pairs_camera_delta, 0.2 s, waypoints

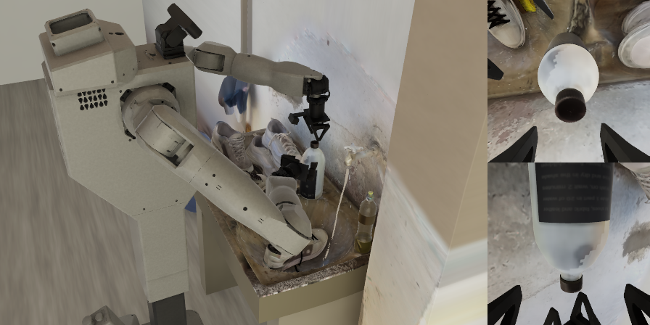R 228 -3 2036, 51 -34 79, -86 -29 43, 88. L 272 -105 2050, 4 81 59, -26 -56 79, 53. Base. Head 0 52. Camera 1352, 0 -83 -56

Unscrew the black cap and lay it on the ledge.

R: position x=+5 y=+2 z=+3 rotation rx=-0.2 ry=+0.4 rz=+0.1 grip=+2 | L: grip=-1 | base forward=+0 left=+0 turn_left=+0.0
